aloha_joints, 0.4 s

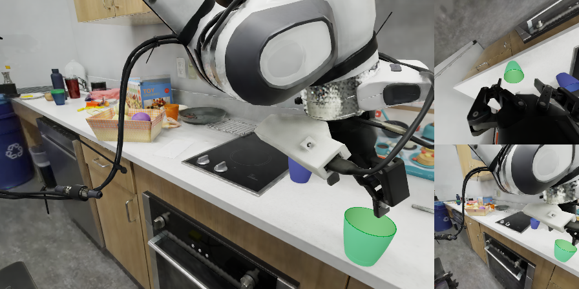R joints -15 7 -15 -126 3 156 -2, 556 -324 128, 33 -20 -92, 51 86 -1, 88. Camera 163 -372 351, 70 60 -37, 65 -76 0
[-0.270, 0.127, -0.258, -2.199, 0.054, 2.728, -0.032, 1.00]

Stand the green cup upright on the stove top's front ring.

[-0.292, 0.176, -0.250, -2.154, 0.102, 2.762, -0.072, 1.00]
